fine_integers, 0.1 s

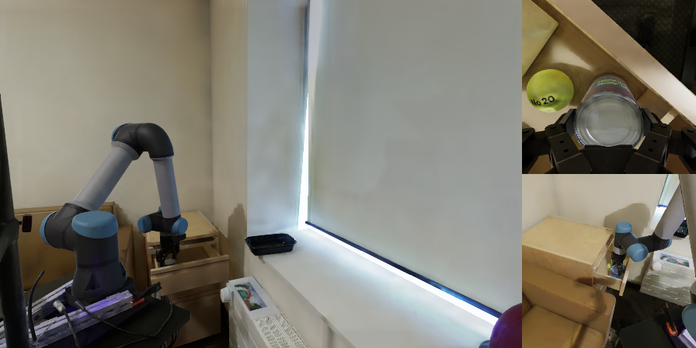R 437 171 -91, 0 0 -100, -100 -5 0, 71. Camera -458 -813 531, 88 45 -13, 46 -89 1
43742,17057,-9081,22772,-21610,-68,7058

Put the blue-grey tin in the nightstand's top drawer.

43888,16985,-9082,22785,-21622,30,8500
